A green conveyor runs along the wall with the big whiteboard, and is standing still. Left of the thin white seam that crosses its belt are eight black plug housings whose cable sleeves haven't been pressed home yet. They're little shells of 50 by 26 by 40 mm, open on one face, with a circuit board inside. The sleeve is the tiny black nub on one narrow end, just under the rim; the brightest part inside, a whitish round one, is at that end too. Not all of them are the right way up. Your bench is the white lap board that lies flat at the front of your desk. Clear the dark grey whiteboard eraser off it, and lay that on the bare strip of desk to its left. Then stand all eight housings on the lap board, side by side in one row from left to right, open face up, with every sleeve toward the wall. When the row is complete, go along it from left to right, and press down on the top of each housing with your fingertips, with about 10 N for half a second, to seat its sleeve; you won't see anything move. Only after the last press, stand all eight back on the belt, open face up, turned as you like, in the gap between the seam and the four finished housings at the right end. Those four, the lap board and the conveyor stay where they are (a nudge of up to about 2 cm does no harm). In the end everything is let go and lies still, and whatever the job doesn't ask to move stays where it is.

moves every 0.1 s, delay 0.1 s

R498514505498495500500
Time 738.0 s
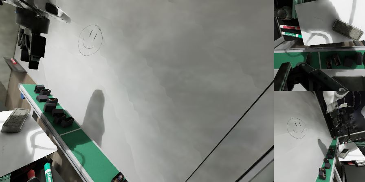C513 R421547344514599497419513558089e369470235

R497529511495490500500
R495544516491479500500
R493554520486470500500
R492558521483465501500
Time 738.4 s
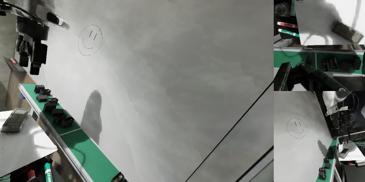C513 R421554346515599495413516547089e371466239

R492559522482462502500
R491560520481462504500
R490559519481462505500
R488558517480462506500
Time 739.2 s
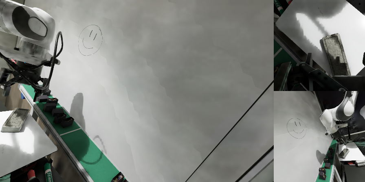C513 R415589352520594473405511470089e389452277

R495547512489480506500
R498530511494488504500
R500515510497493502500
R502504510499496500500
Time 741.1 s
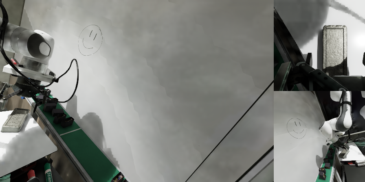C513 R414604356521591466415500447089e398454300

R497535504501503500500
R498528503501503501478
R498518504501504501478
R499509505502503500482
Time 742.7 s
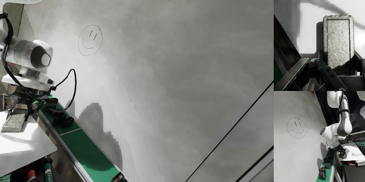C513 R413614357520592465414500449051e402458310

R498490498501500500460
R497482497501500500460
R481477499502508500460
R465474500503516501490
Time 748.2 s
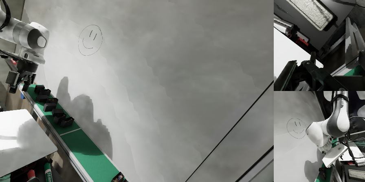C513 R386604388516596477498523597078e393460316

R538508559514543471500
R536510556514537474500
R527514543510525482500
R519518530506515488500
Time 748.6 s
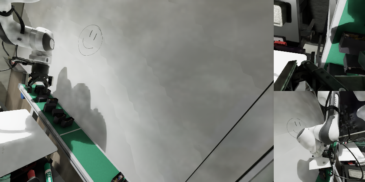C513 R395605402530593480537508593078e392465325

R511515518503508493500
R507510510502504495500
R505504506502502496500
R504501504502501496500
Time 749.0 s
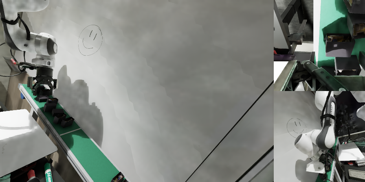C513 R398609407533592480546503589078e391470330

R504500504501500496500
R504500503501500496500
R503500502
R502501501
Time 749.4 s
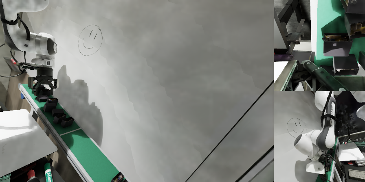C513 R399609408535592481546501589078e390470331

hold
hold
hold
hold
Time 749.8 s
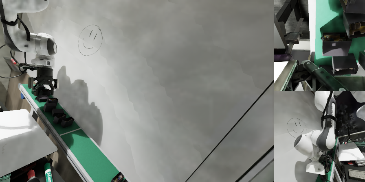C513 R399609408536591481546500589078e390470331

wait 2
R499507500
R498515500
R498519500
R498522502
R498517504501500501488
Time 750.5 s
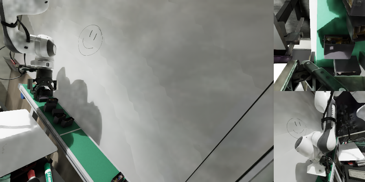C513 R400612407537591479547501588078e390472333

R498511505502500502488
R498506505502500502491
R498503505503500502500
R498502505503500502500
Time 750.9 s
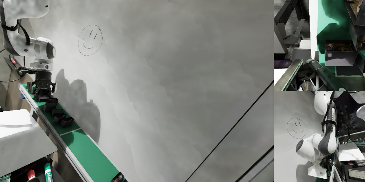C513 R399615407537590479547502588066e390473335

R498502504503500502500
R499502502
hold
R501501498
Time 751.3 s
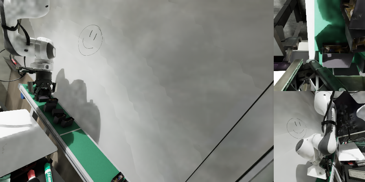C513 R399615409536591481547500588066e390473335

R501501497
R500500497499500500460
R500499497499500500460
R500499498500500500460
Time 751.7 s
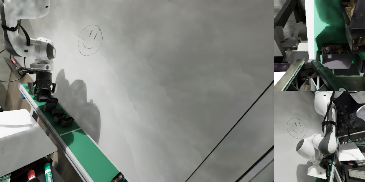C513 R399616408536591481547500588051e390473335

R500498499500500500460
R499488497499499500460
R499477496499498500460
R500471489493484502490
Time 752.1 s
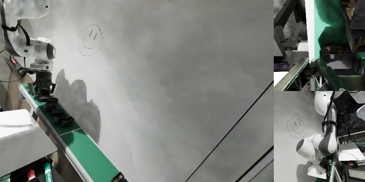C513 R399615408536591481547500588051e390473334

R501467480486470505490
R502471473479458506490
R505477470476451506490
R507483469473447506490
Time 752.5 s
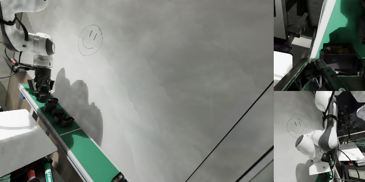C513 R398609405537591480520513597051e391469330

R508487469472446506490
R508489469469447506490
R508489470468447505490
R508489471467448505490
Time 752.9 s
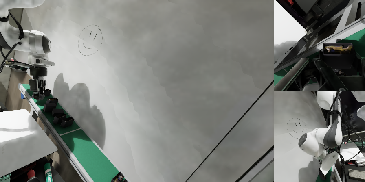C513 R400608396542588477468538586051e392467327

R508490472466448504490
R509490473463450504490
R509490473462451504490
R509490475460453504490
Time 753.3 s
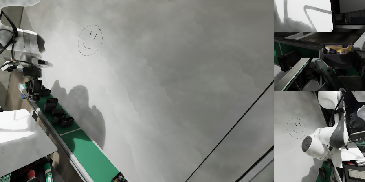C513 R401607388551581472430558542051e392467326

R509492476458454504490
R509494477456456504490
R508496478454458504490
R508498479452461504490
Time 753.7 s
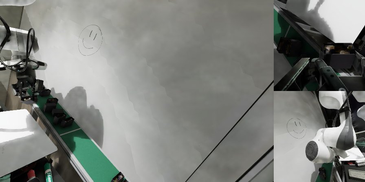C513 R403605379562571467422559481051e390467328

R507498480450463504490
R506500483448466504490
R505501485447468503490
R503508489453474503490
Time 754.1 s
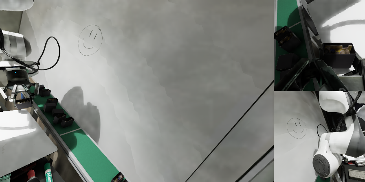C513 R405605370573556460437533430051e389472332

R502514492459479502490
R500515499473487501490
R499514504484493499490
R498507508491496499490
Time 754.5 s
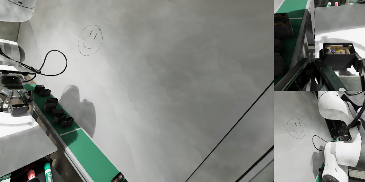C513 R407610365579544457452502413051e388479340

R498500510495497498490
R498497510497498499490
R498497510498498499490
R498497510498498499490
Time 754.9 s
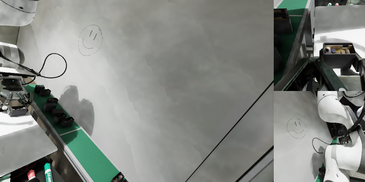C513 R407611365580542456453499412051e388482342

R498497510498498499490
R498497508
R499498504
hold
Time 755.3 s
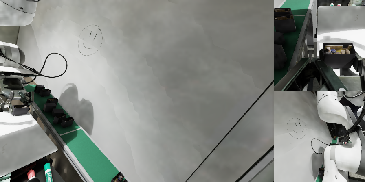C513 R406611367580541457454498411051e387482342

hold
hold
hold
hold
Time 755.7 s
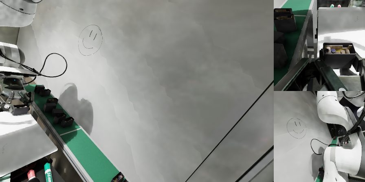C513 R406611367581540457454497411051e387483343

hold
R500501500
R500504500
R500504500500500500527
R500504499500500500527
R500504500500500500527
R500503500500501500518
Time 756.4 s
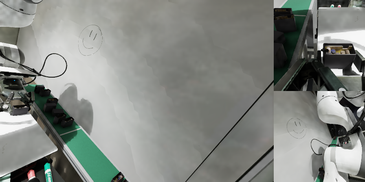C513 R406611367581540457454497411063e387483343

R500502500500501500509
R500501500
R500490499
R500480499
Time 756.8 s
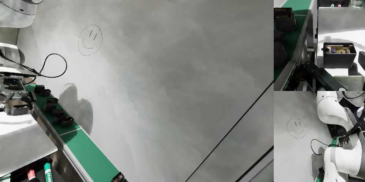C513 R406611367581540457454497411077e387483343

R501464498503500505500
R501450498506500511500
R509447496510501520500
R516451493514502529500
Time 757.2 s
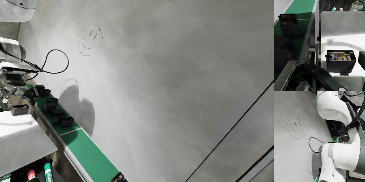C513 R406604370580543459456497410077e388478338

R529462492517502534500
R537471491519502535500
R543482492520502535500
R544490493520501535500
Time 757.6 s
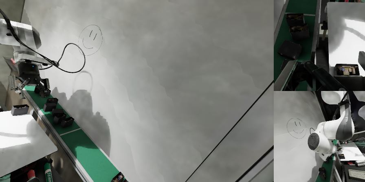C513 R414594374562571466456496411077e395461317

R548495497520501534500
R550498501520501534500
R557499506521501533500
R563499512521501532500
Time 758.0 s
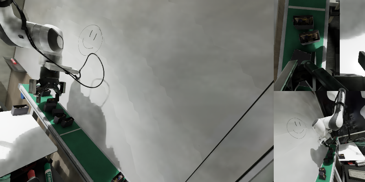C513 R432593375528594482456495410077e400454299

R563505514518501526500
R561512516515501521500
R543525516511501513500
R529536517508501508500
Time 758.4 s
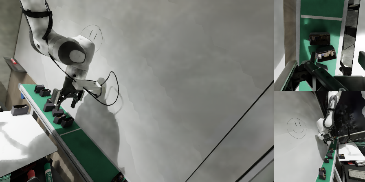C513 R449594377506600494457497410077e405454298

R515541514505501504500
R507540511504502503500
R505527508504502502500
R506514507504503501500
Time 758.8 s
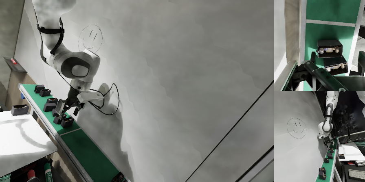C513 R452605379501600496458497409077e412458306

R507503506504503500500
R507497506504503500500
R507496505504503500500
R506497504504503500500
